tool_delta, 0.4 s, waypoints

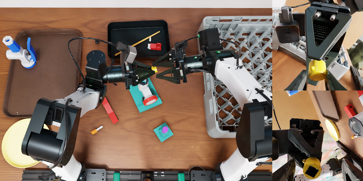R 70 700 323, -96 28 -4, 27 88 -38, 53. L 44 697 318, 99 6 12, 14 -51 -85, 19. Camera 898, 0 94 34, 100 0 0

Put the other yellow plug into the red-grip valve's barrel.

R496496497500501498501 L500500500500500500493
